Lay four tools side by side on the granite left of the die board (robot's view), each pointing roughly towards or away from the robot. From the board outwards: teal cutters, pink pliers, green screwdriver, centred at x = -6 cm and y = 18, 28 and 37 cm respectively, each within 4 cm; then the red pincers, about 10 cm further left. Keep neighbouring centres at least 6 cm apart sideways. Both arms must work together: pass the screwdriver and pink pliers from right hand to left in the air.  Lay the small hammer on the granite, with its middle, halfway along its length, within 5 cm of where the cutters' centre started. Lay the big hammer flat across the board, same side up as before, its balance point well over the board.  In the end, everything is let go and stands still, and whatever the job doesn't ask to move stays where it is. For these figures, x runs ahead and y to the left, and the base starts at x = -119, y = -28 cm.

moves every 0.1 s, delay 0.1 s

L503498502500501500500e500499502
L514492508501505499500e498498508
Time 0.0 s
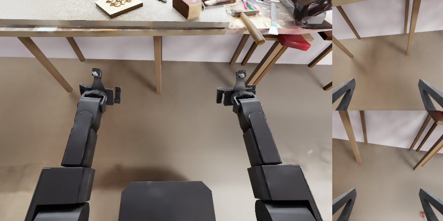C560 R571623354506551586599485502099e580602236 L435622353491551586599515502099e430601235

L528482518503509498500e497496518
L545471527505514498500e495494529
L560463531506519498500e494490538
L568458530506523499500e492486544
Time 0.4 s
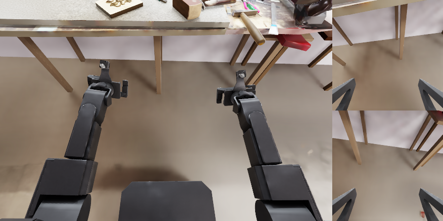C560 R571623354506551586599485502099e580602236 L448615360505547588599511489099e430600242

L573453527507526501500e490482549
L579448522507528502500e490476554
L583447513507531504500e490470557
L583449503507533507500e490464559
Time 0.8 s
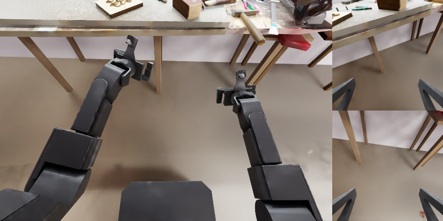C560 R571623354506551586599485502099e580602236 L480595369538538584588512454099e427593261

L577455492506533510500e490457558
L570462483506533513500e490451557
L561470475505533515500e491445554
L547480470504532518500e492439550
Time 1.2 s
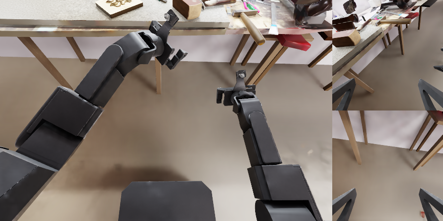C560 R571623354506551586599485502099e580602236 L513576365570538561555526420099e425576283

L532489469504530521500e492435545
L515497470503527523500e492431539
L500504473501524525500e493428533
L485507477500522526500e494427526
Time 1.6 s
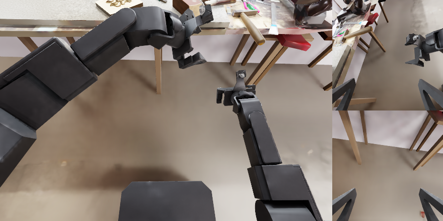C560 R571623354506551586599485502099e580602236 L528570350578556529507537407099e423551301

L471508483500518526500e494427519
L459507489499514526500e494429512
L450505493498511526500e494431506
L446501498498507524500e495435501
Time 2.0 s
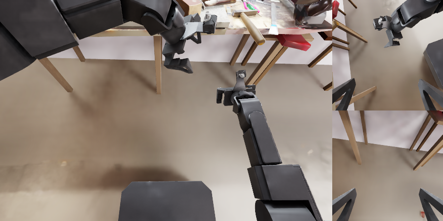C560 R571623354506551586599485502099e580602236 L519571340560580507470531410099e421523308

L442496500498505522500e495439496
L440492501497503520500e494444492
L442489503497500518500e495450490
L447487503497498516500e496456489
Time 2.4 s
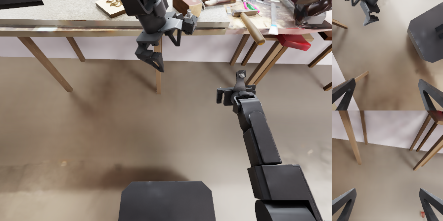C560 R571623354506551586599485502099e580602236 L500569338536593498454516412099e421500307

L452486502497498513500e496462488
L457487502498498511500e496468489
L464488502498497509500e496475490
L473491501498497506500e496482492
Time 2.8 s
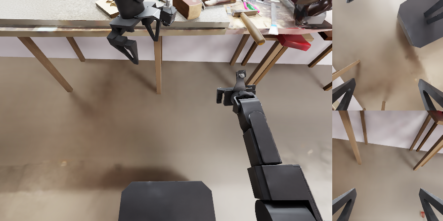C560 R571623354506551586599485502099e580602236 L484563337520598494453504412099e420486304

L481495501499497503500e496489494
L488498501499498502500e496495496
L492500500
L495500500
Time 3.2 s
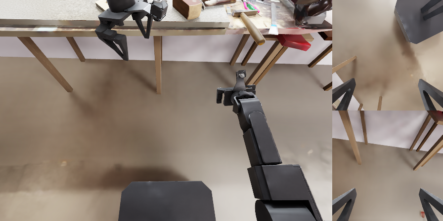C560 R571623354506551586599485502099e580602236 L479561337516598493454501411099e420482302

L496501500
L496501500
L495501500
L496501500
L496501501
L498500500
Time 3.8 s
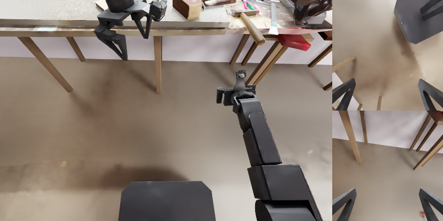C560 R571623354506551586599485502099e580602236 L479561337516598493454501411099e420482302

hold
R502500499e502499499
R509501497500499498500e508498497
R518502494501498496500e516495494
R532503490500497493500e528491489
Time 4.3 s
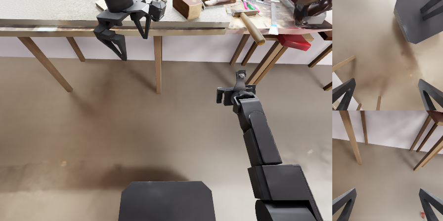C560 R571623354505550586599485503099e582601236 L478562337516598492455500411099e419482302

R542506484499496490500e538487484
R549504481500495488500e544483482
R554502479499493487500e549477480
R558500476498492486500e553470479
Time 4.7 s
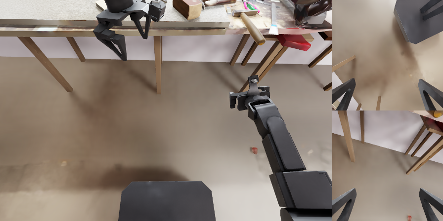C560 R586623350505548588596472510099e596596231 L478562337516598492455500411099e419482302

R562495475498491485500e556463479
R563491473498489485500e558455479
R564486472497488484500e557447481
R562481471495487484500e555439483
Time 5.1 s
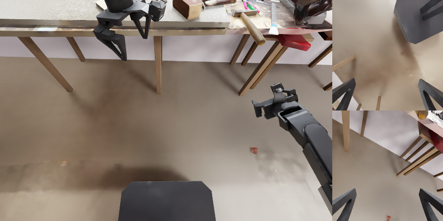C560 R607620341500547588586455524099e617581224 L478562337516598493455500411099e419482302

R558475472494485484500e552432488
R554469475493484484500e548425493
R548464477492483486500e542418499
R541459479491482486500e535414505
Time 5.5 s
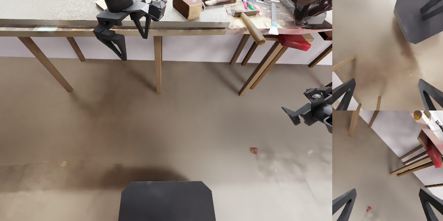C560 R627610331489554583568442546099e636555220 L478561337516598493455500411099e419482302

R534457482489482487500e526411512
R525454485488481488500e517410519
R517453489488481489500e508410526
R509454492486482490500e499413533
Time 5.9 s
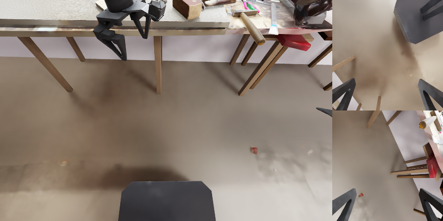C560 R637593324477567570543442570099e645521225 L478561337516598493455500411099e419482302

R501456495485482491500e490418538
R494458498485483492500e482424542
R488464499483484493500e475430546
R481465502484485494500e469438547
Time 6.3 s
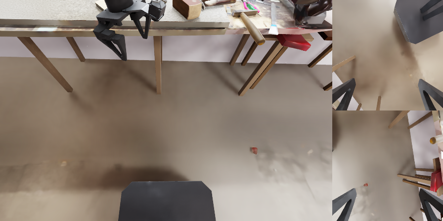C560 R635576321468582548517456588099e641490239 L478561337516598493455500411099e419482302

R478467505485487494500e464445547
R474471504485488495500e461453545
R473478502484489495500e459462544
R472482503485490496500e460470541
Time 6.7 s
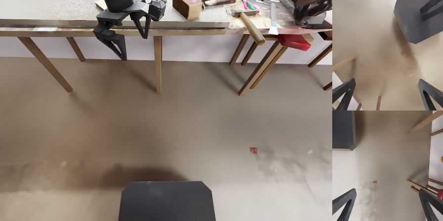C560 R625563322466591523498475597099e628469256 L478561337516598493455500411099e419482302

R473485505487492496500e461476537
R474488505490493497500e464481532
R477490504491494497500e468485527
R481493502492496497500e473490521
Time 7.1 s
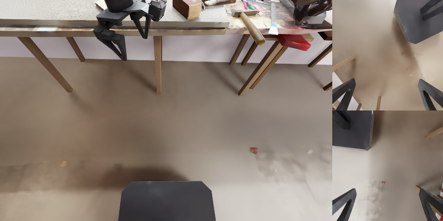C560 R614557323468595503487492599099e614460269 L478561337516598493455500411099e419482302

R485497502494497498500e480494517
R491498502497498499500e487497510
R496499502e494499505
hold
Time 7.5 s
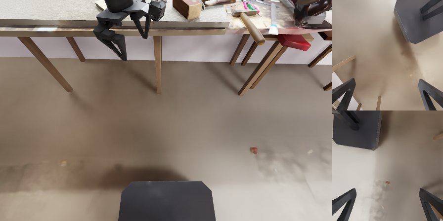C560 R609556323470595496483499599099e607457274 L478561337516598493455500411099e419482302

hold
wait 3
B505501500
B510502500
B514503500
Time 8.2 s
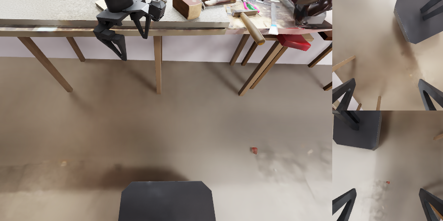C560 R609556323470595495483500599099e606457275 L478561338516598493455500411099e419482302

B518504500
B520504500
B520505499
B520505499
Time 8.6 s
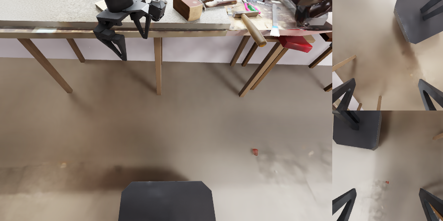C561 R614557324470595495483500599099e611458275 L483563338516598493455500411099e424483302

B520505499
B520505500
B521505500
B521505500
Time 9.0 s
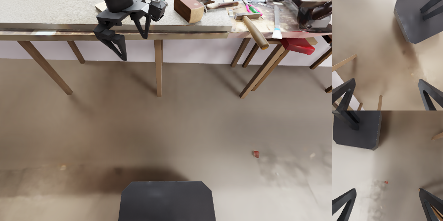C560 R613559323470595495483500599099e610460275 L482565338516598493455500411099e423485303

B521505499
B521504499
B520504500
B520504500
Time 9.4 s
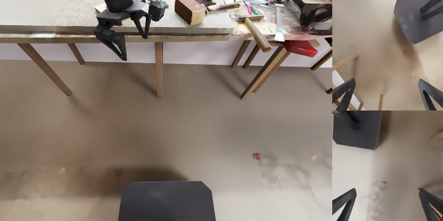C560 R613561324470595495483500599099e611462275 L482567338516598493455500411099e424487302

B520505499
B520505499
B520505499
B520505500
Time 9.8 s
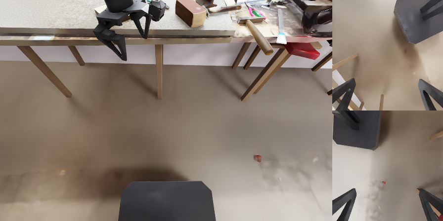C560 R611561321470595496484500599099e609463273 L481567337516598492454500411099e422488301

B520505500
B520505499
B520505499
B521505499
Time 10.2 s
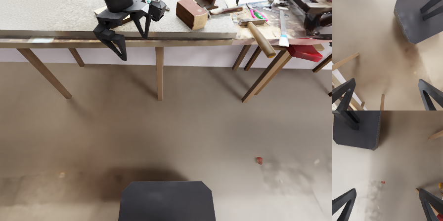C560 R610564324470595495482500598099e608465276 L479570337516598493456500410099e421490301

B521505500
B521505500
B521504499
B520504499
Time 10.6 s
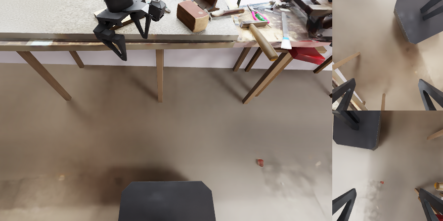C560 R609563324470595495482500598099e607465275 L478569337516598493456500410099e420490301

B520504500
B520505499
B520505499
B520505499
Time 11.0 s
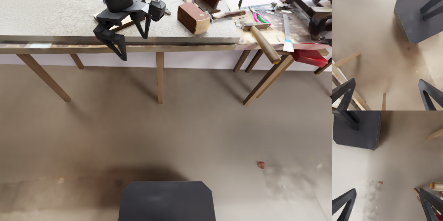C560 R608562323470595495483500598099e606464275 L477568337516598493455500411099e418489301

B520505499
B520505500
B520505500
B521505499
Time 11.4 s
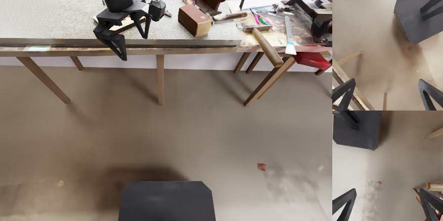C560 R609557320470595496484500599099e606459272 L478563336516598492454500411099e419484301

B521505499
B521505499
B520505499
B520504500
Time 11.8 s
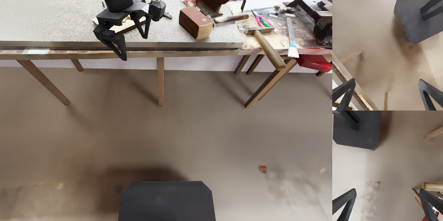C559 R610562323470595495483500598099e608463275 L480568337516598493455500411099e421488301

B520504500
B520504500
B520505499
B520505499
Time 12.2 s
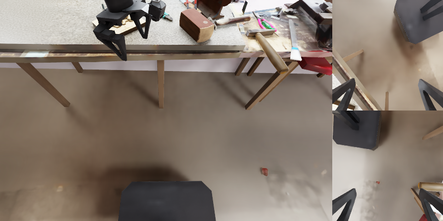C560 R612561324470595495483500599099e610462275 L481567338516598493455500411099e423487302

B520505499
B521505499
B521505500
B521505500
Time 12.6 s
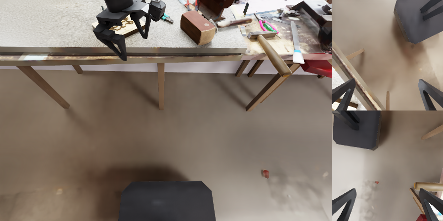C559 R613559323470595495483500599099e610461275 L482565338516598493455500411099e423486302

B521505499
B520505499
B520505499
B520505499
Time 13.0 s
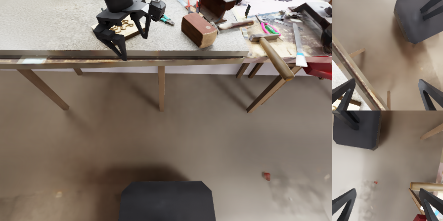C559 R614559322470595495483500599099e612460274 L483565337516598493455500411099e425485301

B520504500
B520504500
B520504499
B520505499
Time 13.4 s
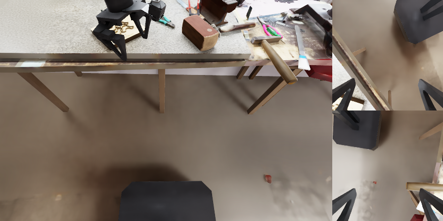C560 R610561322470595495484500599099e607463274 L479567337516598492454500411099e421488302

B520505499
B520505500
B521505500
B521505499
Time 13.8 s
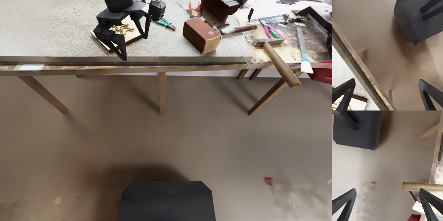C560 R611560321470595496484500599099e608462273 L481566337516598492454500411099e422487302

B521505499
B521505499
B520505500
B520505500
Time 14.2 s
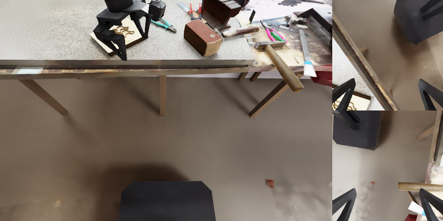C559 R610559322470595496485500599099e607461274 L480565338516598492453500412099e421486304

B520505499
B520505499
B520504499
B520504499
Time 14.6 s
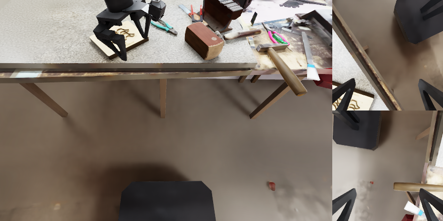C560 R610558323470595495483500599099e608460274 L479564337516598493455500411099e421485301

B520504500
B520505500
B520505499
B521505499
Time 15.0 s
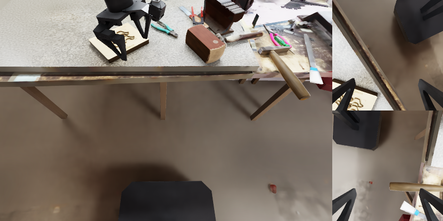C559 R612561323470595495483500599099e609462275 L481567338516598493455500411099e422487302

B521505499
B521505499
B521505499
B520505500
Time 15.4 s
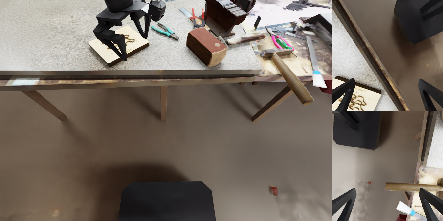C560 R610561321470595495483500599099e608462273 L480567336516598493455500411099e421487300

B520505500
B520505499
B520505499
B520505499
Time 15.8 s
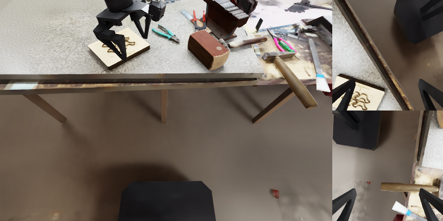C560 R612559323470595496484500599099e610460275 L482565338516598492454500411099e423485303

B520504500
B520504500
B520504500
B520505499
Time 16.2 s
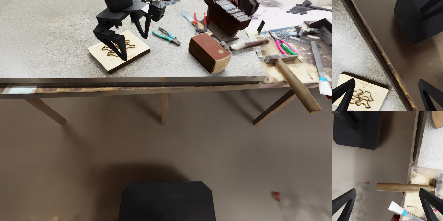C560 R610562322470595495483500598099e607463274 L479568336516598493455500411099e420488300

B521505499
B521505499
B521505499
B521505499
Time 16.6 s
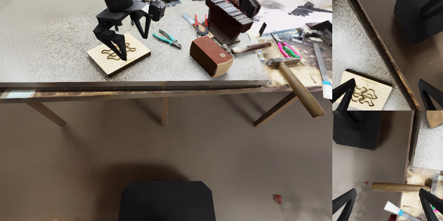C559 R612561325470595495483500599099e610462277 L482566339516598493455500411099e423487303

B520505500
B520505500
B520505500
B520505499
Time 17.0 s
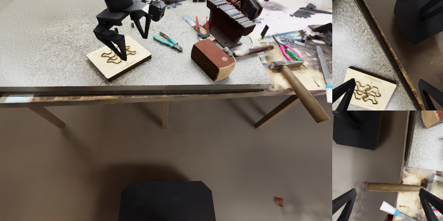C560 R613560321470595495483500599099e611461273 L483566336516598493455500411099e424486300

B520505499
B520504499
B520504499
B520504500
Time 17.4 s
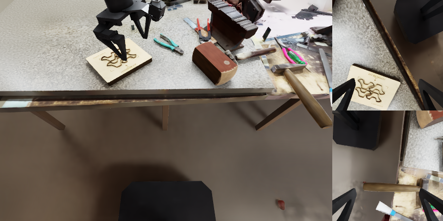C560 R612560325470595495482500598099e610461277 L481566338516598493456500410099e423486302

B520505499
B521505499
B521505499
B521505500
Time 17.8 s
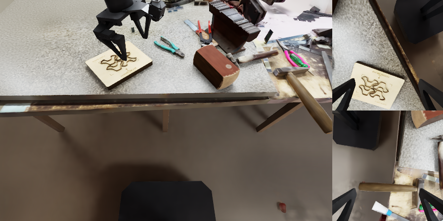C560 R611560325470595495484500599099e609462277 L481566340516598493454500411099e422487305

B521505500
B520505499
B520505499
B520505500
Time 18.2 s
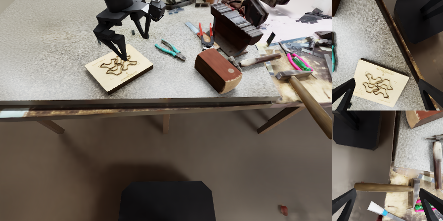C560 R612562323470595496484500599099e610463274 L482568338516598492454500411099e423488303

B520505500
B520505499
B520505499
B520504499
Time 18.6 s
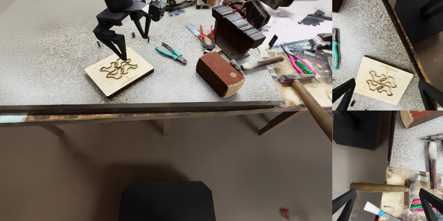C560 R613560323470595496484500599099e610461275 L482566338516598492454500411099e423486303

B520504500
B520504499
B520505499
B521505499
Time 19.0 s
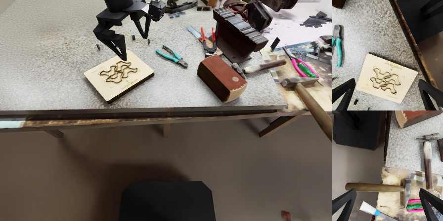C560 R612560321470595496484500599099e610461273 L482566337516598492454500411099e423486301

B521505500
B521505500
B521505499
B520505499
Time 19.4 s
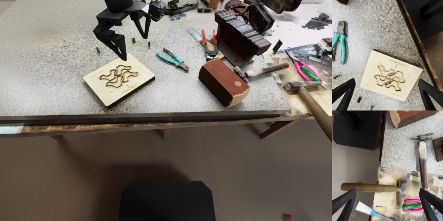C559 R612560321470595496484500599099e609461273 L481566336516598492454500411099e422486301

B520505499
B520505499
B520505500
B520505500
